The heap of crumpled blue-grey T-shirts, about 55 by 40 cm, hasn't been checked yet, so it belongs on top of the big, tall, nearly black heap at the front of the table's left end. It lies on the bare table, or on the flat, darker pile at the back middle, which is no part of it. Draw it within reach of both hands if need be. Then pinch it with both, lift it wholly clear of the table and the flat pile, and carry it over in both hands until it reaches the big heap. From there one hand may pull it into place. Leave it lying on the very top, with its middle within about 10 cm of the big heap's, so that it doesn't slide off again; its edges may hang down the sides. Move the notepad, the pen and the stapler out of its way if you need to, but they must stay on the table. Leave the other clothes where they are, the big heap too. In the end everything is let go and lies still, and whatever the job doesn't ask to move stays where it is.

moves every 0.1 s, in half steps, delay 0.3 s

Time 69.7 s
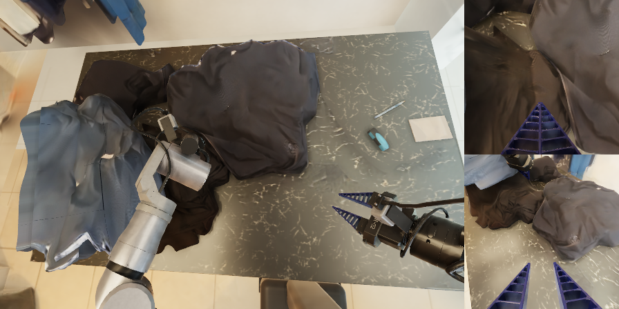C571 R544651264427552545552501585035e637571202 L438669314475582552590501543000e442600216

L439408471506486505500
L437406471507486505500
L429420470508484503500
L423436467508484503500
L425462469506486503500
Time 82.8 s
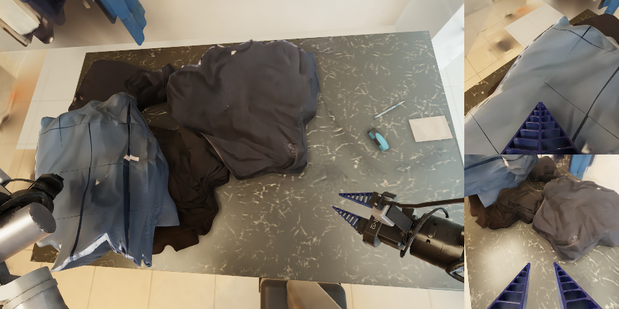C571 R544651264427552545552501585035e637571202 L352640279446568550568499574000e430600195

L504502504
L507504507
L511504509
L511504509
L511502509
L511502511
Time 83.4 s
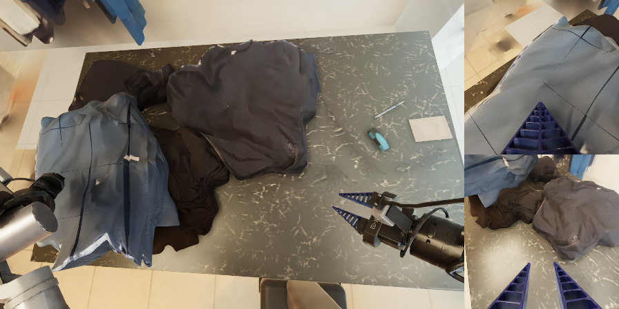C571 R544651264427552545552501585035e637571202 L352640280446567550567499574000e430600195

L511502511
L511502511
L511504511
L511504511
L511502511
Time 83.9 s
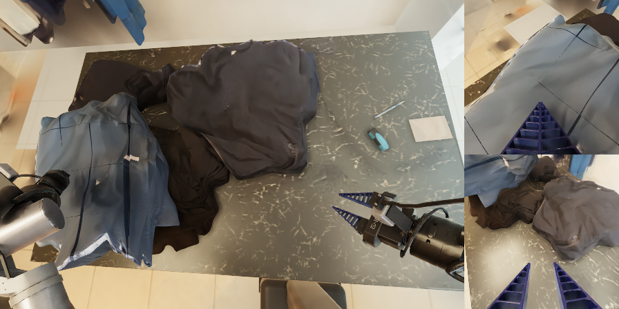C571 R544651264427552545552501585035e637571202 L354641282446568550567499574000e430600195

L509502509
L507506507
L504510502
L502514500
L498514498
